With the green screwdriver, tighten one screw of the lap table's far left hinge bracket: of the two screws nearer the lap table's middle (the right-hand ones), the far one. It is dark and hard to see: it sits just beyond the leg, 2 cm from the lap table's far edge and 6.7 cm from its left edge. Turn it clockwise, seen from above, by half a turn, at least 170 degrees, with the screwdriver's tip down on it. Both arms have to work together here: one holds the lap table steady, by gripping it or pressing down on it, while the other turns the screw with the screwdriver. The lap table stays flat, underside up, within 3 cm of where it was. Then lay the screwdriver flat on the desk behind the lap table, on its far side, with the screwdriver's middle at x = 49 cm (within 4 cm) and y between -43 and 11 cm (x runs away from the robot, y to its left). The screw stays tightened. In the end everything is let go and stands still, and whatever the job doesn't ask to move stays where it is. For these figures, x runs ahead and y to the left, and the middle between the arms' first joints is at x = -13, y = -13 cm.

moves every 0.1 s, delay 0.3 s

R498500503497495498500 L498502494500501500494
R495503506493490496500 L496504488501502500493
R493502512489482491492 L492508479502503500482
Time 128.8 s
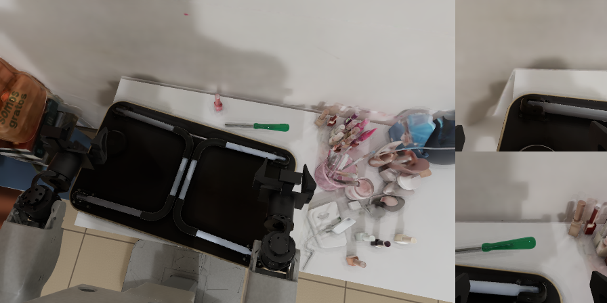C575 R536679293520535592598497480089e500669138 L415680317519535592598498480089e387668159

R493500516487477488492 L490512472502504500486
R491501518485473487490e592497527 L489514468501504500479
R492502520482470485494e603490537 L489513468501504500486
R491503521480467484491e613482549 L489512469502504500479
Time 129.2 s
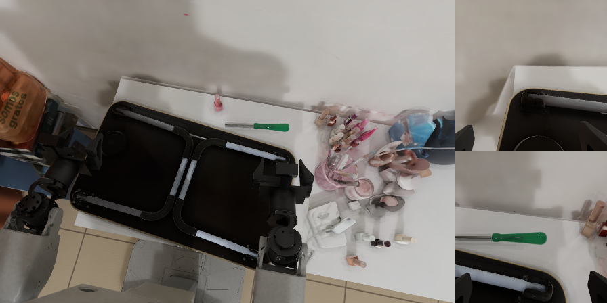C575 R532680296505544590600490499081e512669141 L412682311522533592597498477068e384665154

R492504523478464482494e622473561 L489512469502505500487
R493503524476461480492e628462574 L490513469501505500479
R495504525475458478494e631451588 L489513469501504500487
R497503526473456476491e629440601 L490513469502504500480
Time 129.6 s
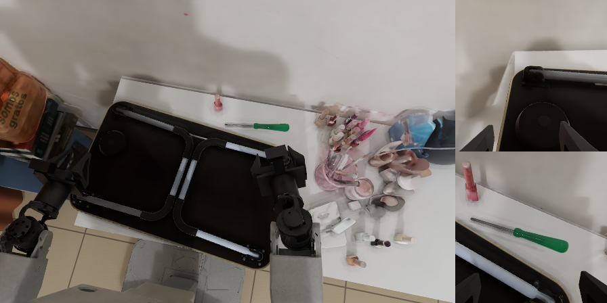C575 R526680302485557581594482530069e538667151 L407687298528529591596499471036e378656142

R501503527471453474494e624430613 L490513469502504500487
R505503527469452473492e614423623 L491515472501504500487
R508504528467449470494e602418632 L491515477500503500494
R511505529464446468491e589415642 L495513484500503500492e507493491
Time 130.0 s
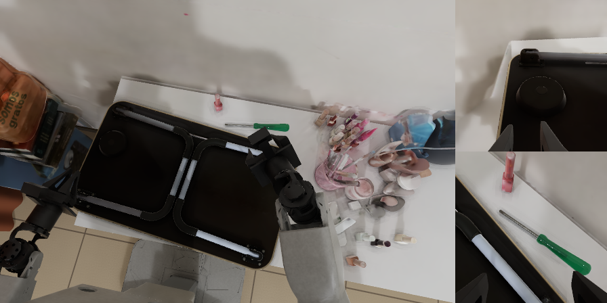C575 R519680307470567567579478557058e556662166 L403692287533527591594499466010e373649134

R515505530462442465494e576412651 L497510491e512498494
R519511536460439463491e560414661 L499509497
R523518542458435460494e543414671 L501510498
R532530547460441461500e531421663 L502509499
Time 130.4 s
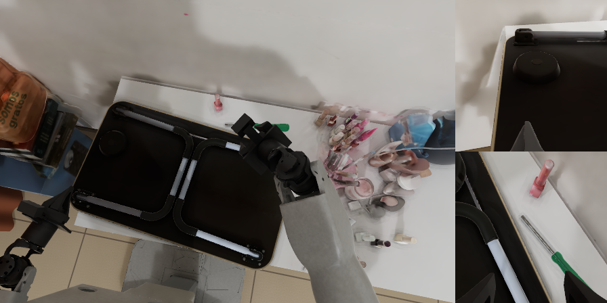C575 R513681311462575555564479574048e566657179 L399697281536527589593500463000e372646131

R539541552463446462500e519429655 L502508500e512504501
R546544551466452463500e513434643 L502505500e514505501
R550545551469458465500e507440630 L502503501
R552538546472464468500e506444615 L502501500
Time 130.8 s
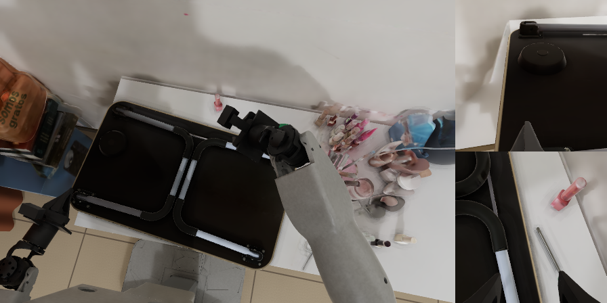C575 R507685316457583537543482589042e571652196 L400701281536527589593500463000e376647131

R552530540475469470500e505449600
R550522535479474473500e503454585 L502499500
R546515530483480477500e503460570 L502499500
R542509525487485481500e502467556 L502499500
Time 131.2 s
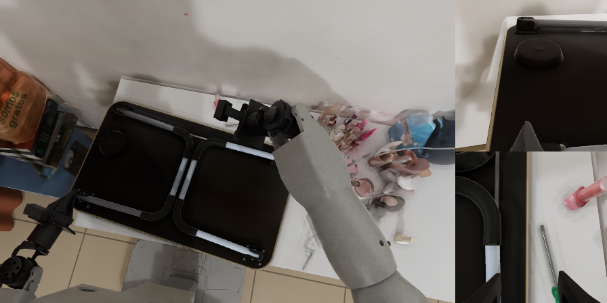C575 R509692321461590521526488596042e573647209 L400702281535527590593499464000e378648131

R535504521490489485500e502474541
R525499516494494490500e501482527
R513496512498498495500e500491514
R504497505
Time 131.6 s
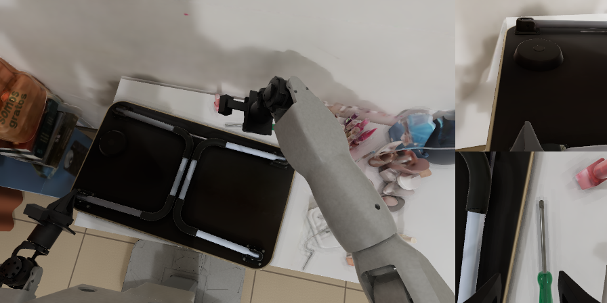C575 R518696326475597502508499600042e574640223 L400702281535527590593499464000e378648131

R501503499
R500505498
R500504499
R500504498
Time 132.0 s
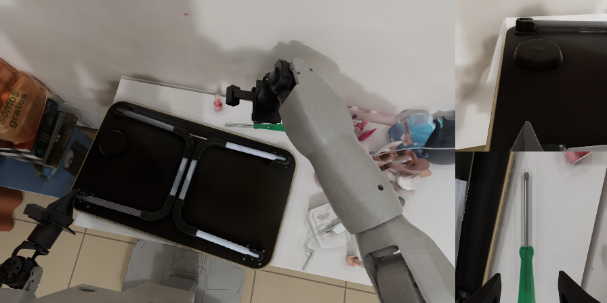C575 R520694329477597502507499600042e574637227 L400702281535527590593499464000e378648131

R500504498
R501503499
hold
hold
hold
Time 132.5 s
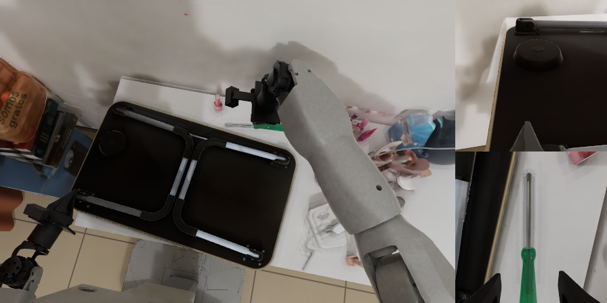C575 R520695328478597502506500600042e574638227 L400702281535527590593499464000e378648131

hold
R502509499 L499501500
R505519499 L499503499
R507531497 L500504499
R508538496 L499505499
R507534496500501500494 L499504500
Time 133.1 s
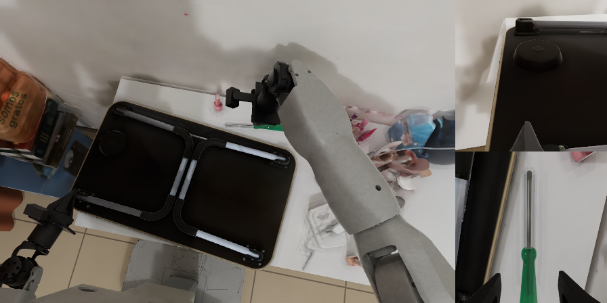C575 R522699329478597502507500600042e573639226 L400703281535526590593499463000e378648131

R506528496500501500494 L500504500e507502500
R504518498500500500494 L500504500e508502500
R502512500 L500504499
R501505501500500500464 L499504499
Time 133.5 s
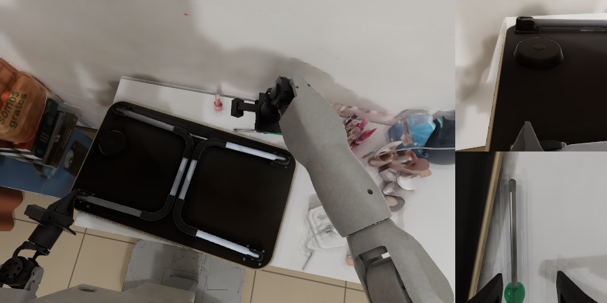C575 R524712327478598502507500600036e571642225 L400703281536525590593500463000e379648131

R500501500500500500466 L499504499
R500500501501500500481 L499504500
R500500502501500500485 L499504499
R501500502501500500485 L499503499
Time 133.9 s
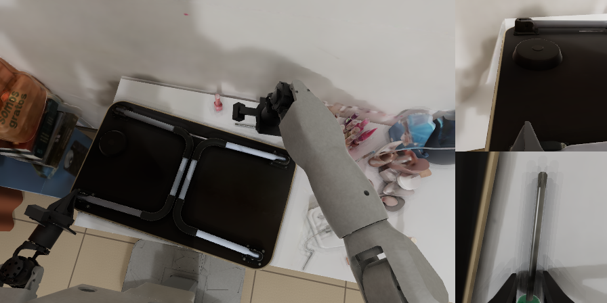C575 R525714327478598501507501600015e570643224 L400703281536525590593500463000e380648131

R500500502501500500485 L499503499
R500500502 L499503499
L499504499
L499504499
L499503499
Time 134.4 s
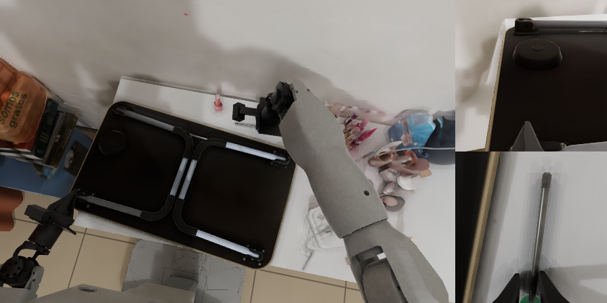C575 R525714327478597501507501600015e570643224 L400703281536525590593500463000e380648131

L499503499
L499504499
L500504499
L500503499
R500500501501500500521 L499503499
R500500501501500500521 L499504499
R501500500500500500518 L499503499
R500501495 L499503499
R500500498 L500503499
L500503499
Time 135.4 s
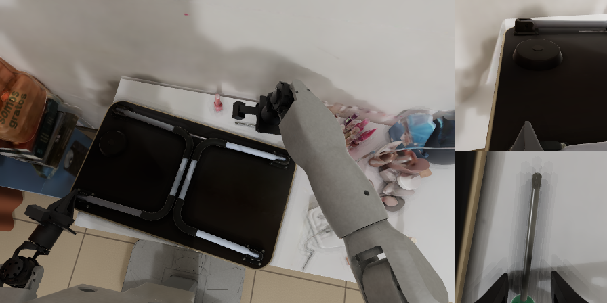C575 R525714328478597503507499600034e570643224 L400703281536525590593500463000e380648131

L499503499
R504497498499503500500 L499503499
R508494498500505500500 L500503499
R513494497500506500500 L500503499
R519495497500508500500 L499503499
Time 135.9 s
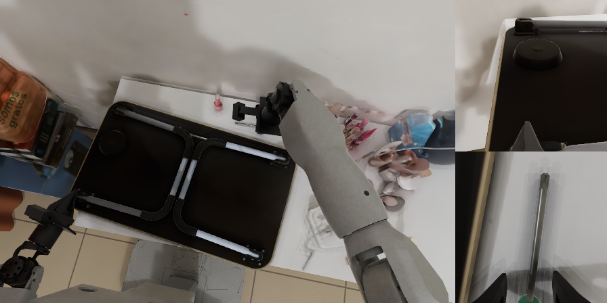C575 R525714327478598502508499600034e571643224 L400703281536525590593500463000e380648131

R518498498500507500500 L499503500
R512502498501504500500 L500503499
R504501499 L500503499
L499503499
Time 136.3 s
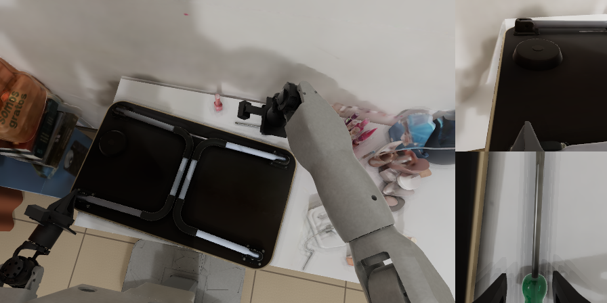C575 R531713326478598504517500598034e573642221 L400703281536525590593500463000e380648131

R499498501 L499503499
R499498502 L500503499
R500498502 L500503499
R500498502 L499503499
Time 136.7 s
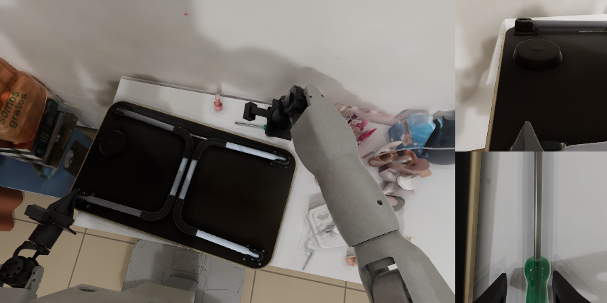C575 R532713325478597504518500598034e573642220 L400703281536525590593500463000e380648131

R500499502 L499503499
L500503499
L500503499
R501502501 L499503499
R501504502 L499503499
R501504503 L499503499
R501504503 L499503499
R499503502500500500465 L500503499
R499503501500500500465 L500503499
R499502502501500499479 L499503499
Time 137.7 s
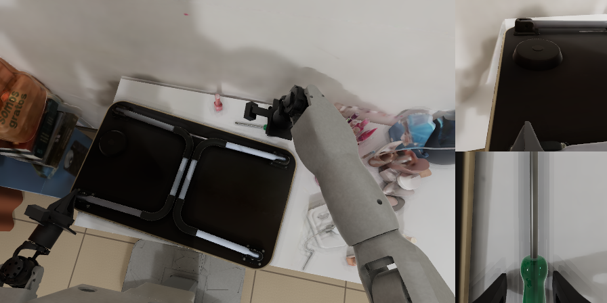C575 R533714326478597504519500598034e573642220 L400703281536525590593500463000e380648131

R499502503501500499483 L499503499
R499502503501500499483 L500503499
R499502503501500499483 L500503499
R499502503 L499503499
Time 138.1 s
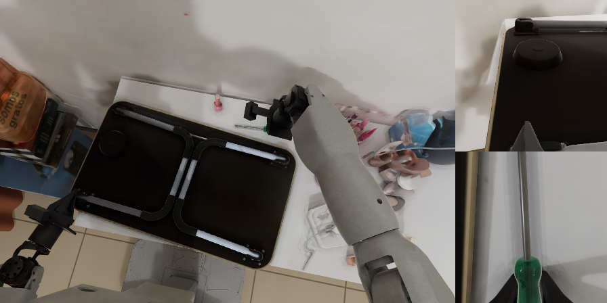C575 R532714326478597504519500598018e573642221 L400703281536525590593500463000e380648131

R499502502 L499503499
R499502502 L500503499
R499502502 L500503499
R499502502 L499503499
R499502501 L499503499
L499503499
L499503499
R500488500 L500503499
R500475501 L500503499
R499452500501498500490 L499503499
R501434502 L499503499
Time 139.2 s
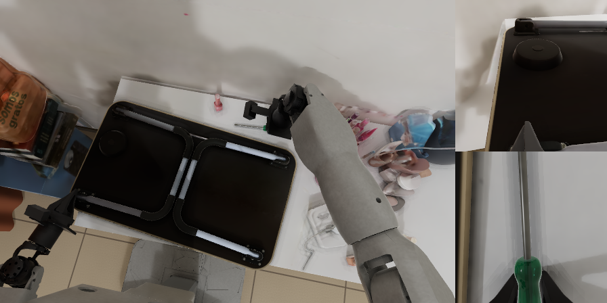C575 R531713326478598504519500598018e574641221 L400703281536525590593500463000e380648131

R494438507509491499490 L499503499
R481451509516483497490 L500503499
R469472504518477496490 L500503499
R463486501518475497490 L499503499
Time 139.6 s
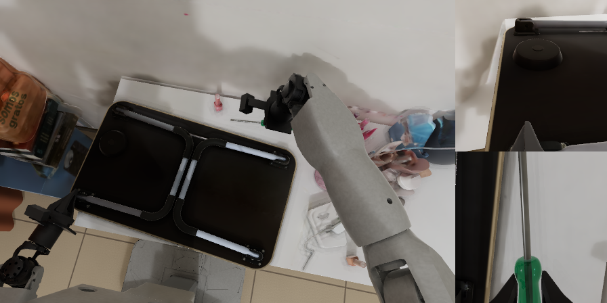C575 R529691328479597511510491599018e578637221 L400703281536525590593500463000e380648131

R465490502519476496490 L499503499
R467490502518477496490 L500503499
R467489503518477496490 L500503499
R469490504518477496490 L499503499
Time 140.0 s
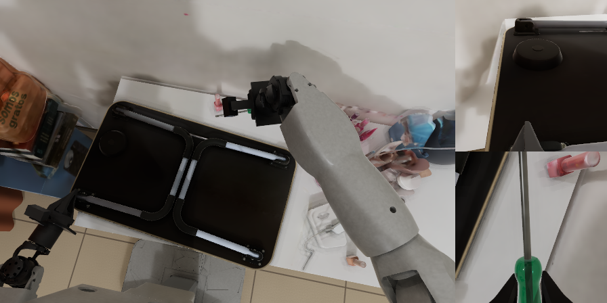C575 R513685331477592532476463590018e580635220 L400703281536525590593500463000e380648131

R469489504519477496490e499504496 L499503499
R469489503519477496490e498504497 L499503499
R468489504519477496490 L500503499
R468492502518477495490 L500503499
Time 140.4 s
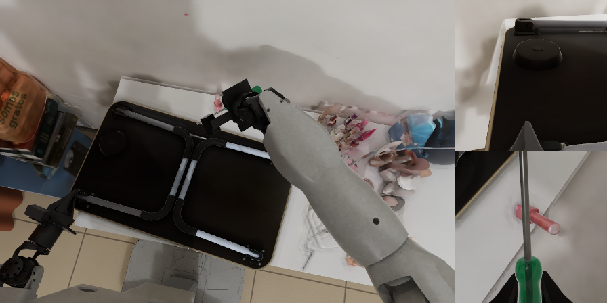C575 R500681334469582548446443562018e579636219 L400703281536525590593500463000e380648131

R467490504518477496490 L499503499
R468486507519477496490 L499503499
R470485509520478496490 L499503499
R470487508520478495490 L500503499
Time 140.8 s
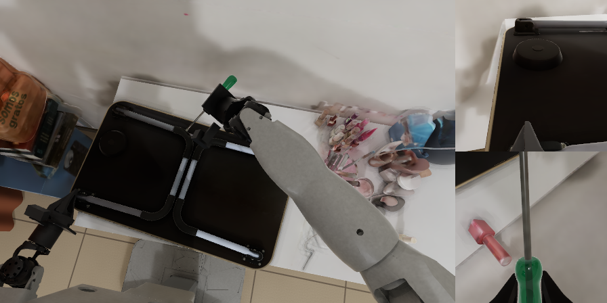C575 R485679334455569556428435523018e578637220 L400703281536525590593500463000e380648131

R470489508519478495490 L500503499
R469488509519478496490 L499503499
R469486511520479496490 L499503499
R469485511520479495490 L499503499
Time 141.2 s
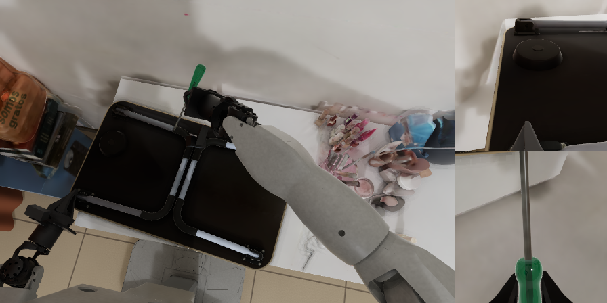C575 R473676336441557556424437484018e577636224 L400703281536525590593500463000e380648131

R467485511520478495490 L500503499
R466484512520478496490e484495527 L500503499
R466483514521479496490e481495529 L499503499
R464485513521479497490 L499503499
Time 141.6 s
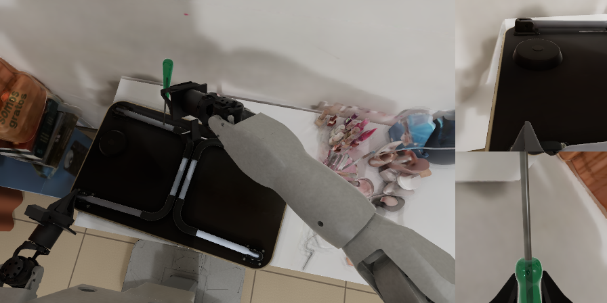C575 R458672338425546548434452443018e572635232 L400703281536525590593500463000e380648131

R463485512520479497490 L500503499
R463483513521479496490 L500503499
R464492513518483497490 L499503499
R465503513514487498490 L499503499
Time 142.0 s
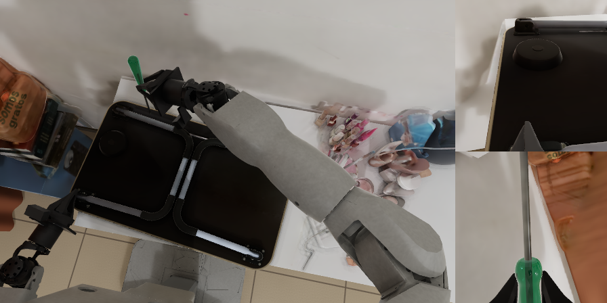C575 R444669340414539533456475414018e565632244 L400703281536525590593500463000e380648131

R474515509508494500490e478492522 L499503499
R482522504e485494515 L499503499
R491514504 L500503499
R497506509501503501490 L500503499
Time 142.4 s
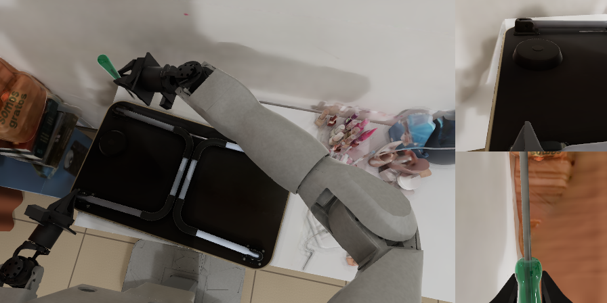C575 R429673342409536521476495403018e555629255 L400703281536525590593500463000e380648131

R499504508501503500490 L499503499
R499507504500503500490e498497504 L499503499
R498505503e499496504 L500503499
R498504502 L500503499
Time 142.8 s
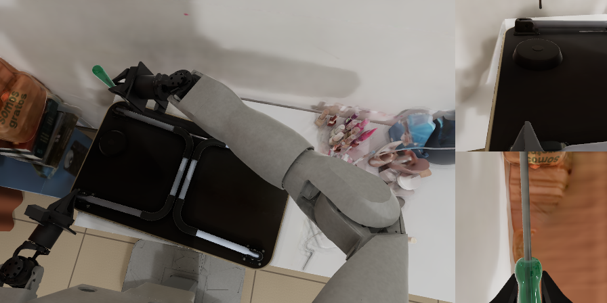C575 R428678343410536523474495404018e551629258 L400703281536525590593500463000e380648131

R499497507502503501490 L499503499
R500498506501503501490 L499503499
R501500503 L500503499
R500499503 L500503499
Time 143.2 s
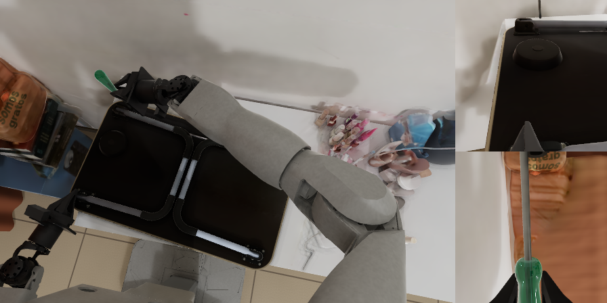C575 R427681343410537523473495404018e550629258 L400703281536525590593500463000e380648131

R500498503 L499503499
R501499503 L499503499
R501498503 L499503499
R501498503 L499503499
R501498503 L500503499
R501499502 L500503499
L499503499
L499503499
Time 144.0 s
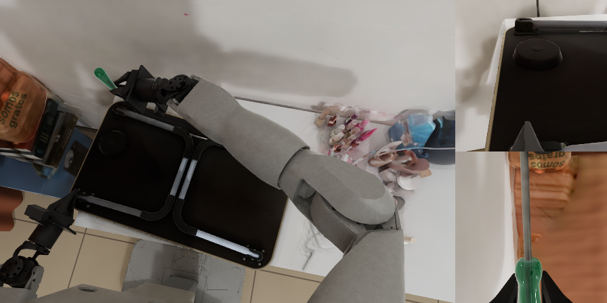C575 R426681344410536524472496404018e550629258 L400703281536525590593500463000e380648131

L500503499
R501501501 L500503499
R501503501501501501490 L499503499
R501505501 L499503499
R500506499500501501490 L499503499
R500506499 L499503499
R499505498500500502490 L500503499
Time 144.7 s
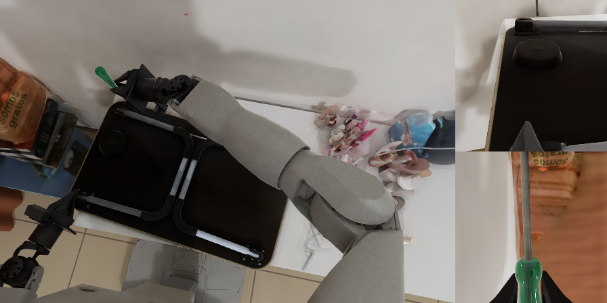C575 R427681344410535526471496404018e550630258 L400703281536525590593500463000e380648131

R499504499 L500503499
R499503499 L499503499
R498501499 L499503499
R498500499 L499503499
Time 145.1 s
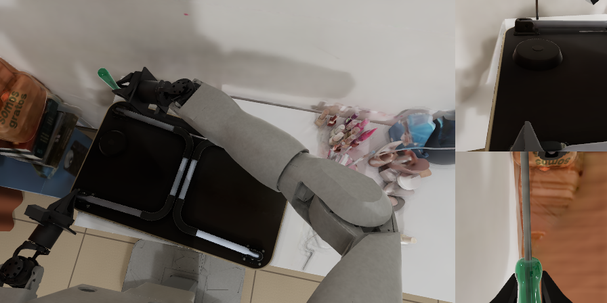C575 R427683344410533527470495405018e550631257 L400703281536525590593500463000e380648131

L500503499
L500503499
L499503499
L499503499
L499503499
L500503499
L500503499
R499502499501501501490 L499503499
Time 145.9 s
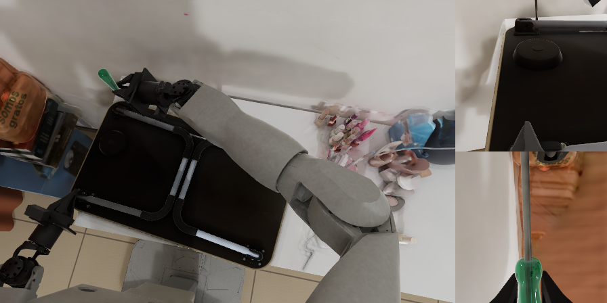C575 R427683344409533527470495405018e549632256 L400703281536525590593500463000e380648131

R498504498 L499503499
R498505498 L499503499
R499503499 L500503499
R500501501501501501490 L500503499
R500501501 L499503499
R501503500 L499503499
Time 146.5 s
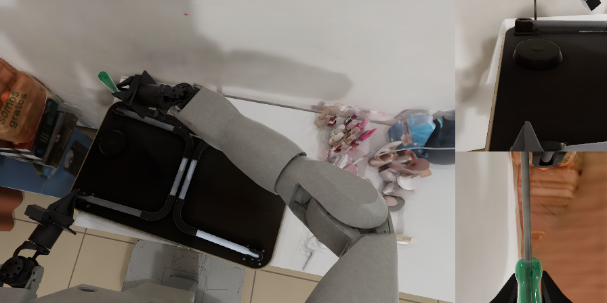C575 R426685343409531528470495405018e549633256 L400703281536525590593500463000e380648131

R501504499 L500503499
R501503499 L500503499
R501504499 L499503499
R501504500 L499503499
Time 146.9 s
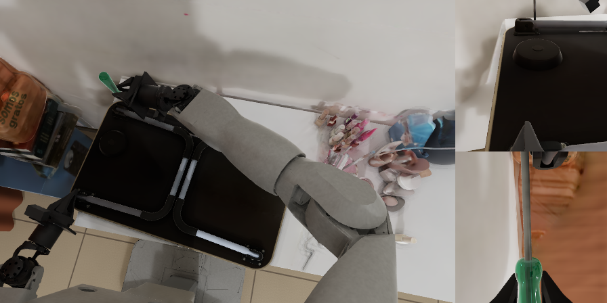C575 R426685343409530528469496405018e549633256 L400703281536525590593500463000e380648131

R501503500 L500503499
R501503500 L500503499
R501503500 L499503499
R501503500 L499503499
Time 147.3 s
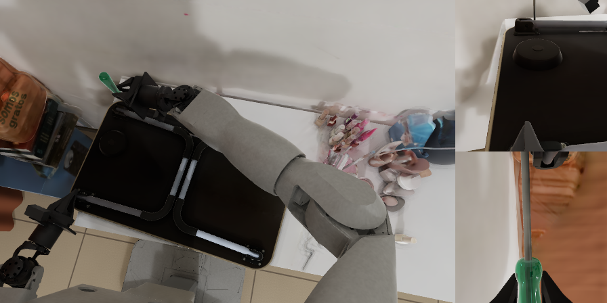C575 R426685343409530528469496405018e549634255 L400703281536525590593500463000e380648131

R501502500 L499503499
R501502500 L499503499
R501502499 L500503499
R500502499 L500503499
L499503499
L499503499
L500503499
R501500501499508500490 L500503499
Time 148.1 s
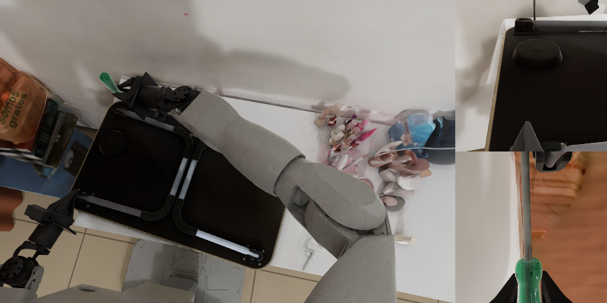C575 R426686344409530529468496405018e549634255 L400703281536525590593500463000e380648131

R501501502499516500490 L499503499
R500503500500520501490 L499503499
R500503499500520502490 L499503499
R502503500500521501490 L499503499
R503504500500520500490e499510491 L500503499
